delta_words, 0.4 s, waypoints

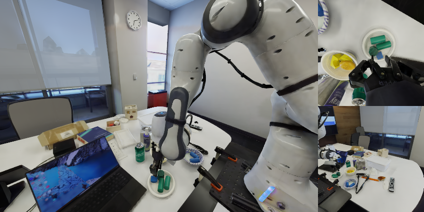R 10 539 442, -2 100 0, -44 -1 -90, 48. Camera 612, 1 34 94, 100 -3 0

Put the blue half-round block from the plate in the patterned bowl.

R left 6 down 2 near 2 tipaway 3 ccw 10 tipleft 3 close 1
